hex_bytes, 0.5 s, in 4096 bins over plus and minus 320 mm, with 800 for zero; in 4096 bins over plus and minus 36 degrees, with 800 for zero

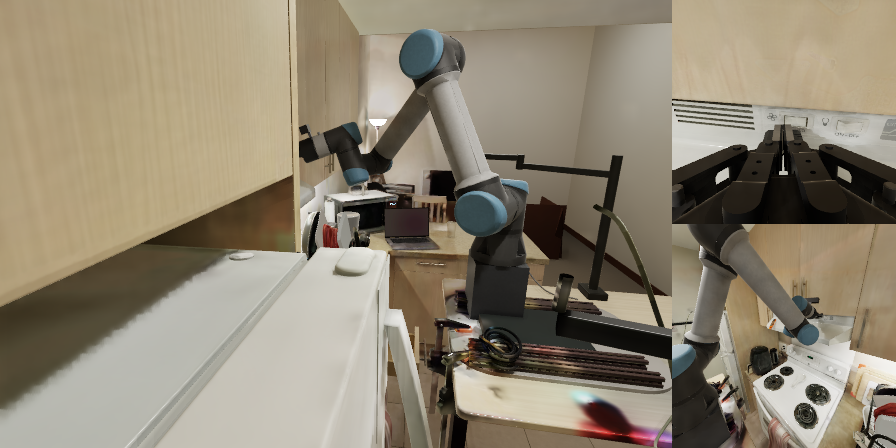R -210 141 1273, -94 34 2, 2 0 100, 1. Camera 883, 0 26 97, 100 0 0

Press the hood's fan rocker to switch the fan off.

7FE80281F800800800FFD
